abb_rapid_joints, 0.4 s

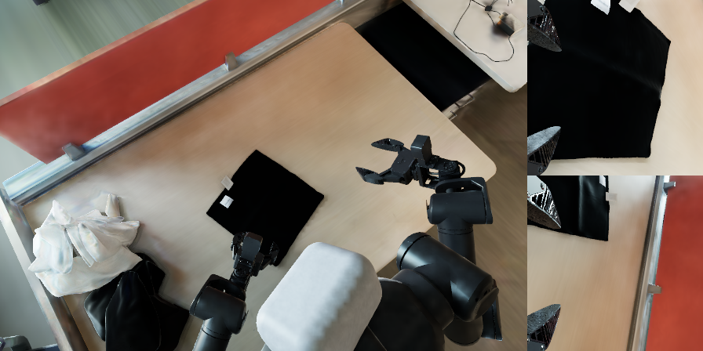R joints 31 -9 -52 -139 -4 45 65, 313 -436 224, 80 26 -55, 32 -95 2, 92. L joints -6 30 -48 -123 23 56 2, 320 -54 38, 40 -58 -71, -83 -56 0, 92. Camera 160 47 1130, 29 -20 -94, -58 -81 0
T_ROB_R: MoveAbsJ [30.6,-8.6,-52.3,-139.0,-4.1,44.8,65.0], vmax, fine, tool0;
T_ROB_R: g_MoveTo 92.4;
T_ROB_L: MoveAbsJ [-6.4,30.1,-48.5,-123.0,23.2,55.9,2.3], vmax, fine, tool0;
T_ROB_L: g_MoveTo 92.4;

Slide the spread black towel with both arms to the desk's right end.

T_ROB_R: MoveAbsJ [28.2,-9.4,-37.2,-136.1,-7.9,46.2,45.2], vmax, fine, tool0;
